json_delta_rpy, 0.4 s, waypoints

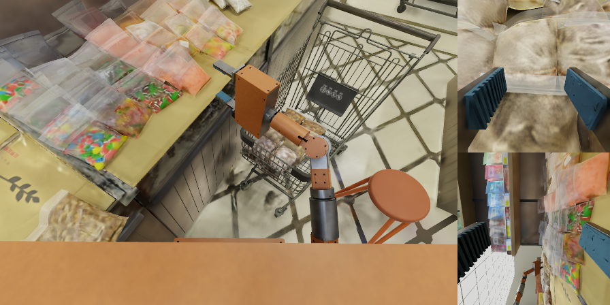R 518 24 213, 70 71 0, 1 -1 -100, 88. L 436 1134 93, 28 65 -71, 92 -39 0, 57. Base. Camera 63 0 596, 53 0 -85, 1 -100 0

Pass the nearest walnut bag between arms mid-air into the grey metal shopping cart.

{"right": {"position": {"x": 0.4, "y": -0.1, "z": 0.1}, "rotation": {"roll": 0.3, "pitch": -0.4, "yaw": -0.1}}, "left": {"position": {"x": 0.4, "y": 0.1, "z": -5.1}, "rotation": {"roll": -0.1, "pitch": -0.1, "yaw": 0.0}}}
